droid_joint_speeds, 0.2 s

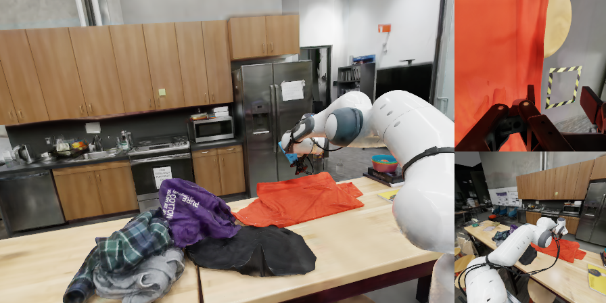R joints -16 61 5 -59 2 149 74, 876 -181 120, 48 0 -88, 88 -1 48, 53. Camera -212 437 576, 94 -23 -26, -26 -96 -10

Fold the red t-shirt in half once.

[-0.02, -0.40, -0.01, -0.42, 0.04, 0.02, -0.03, 0.39]
